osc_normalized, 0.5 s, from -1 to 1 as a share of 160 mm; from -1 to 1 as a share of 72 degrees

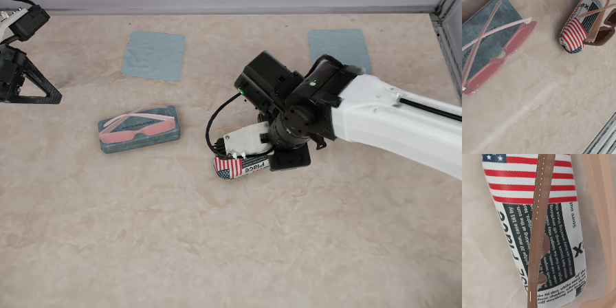R 315 -101 97, 25 8 -97, 96 14 26, 3. L 336 243 236, 4 -64 -76, -42 -71 57, 5. Camera 1 -11 701, 45 -2 -89, -2 -100 1

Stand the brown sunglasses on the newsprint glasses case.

[-0.002, -0.003, -0.054, 0.000, 0.000, 0.000, 1.00, 0.000, 0.000, 0.000, 0.000, 0.000, 0.000, 0.91]
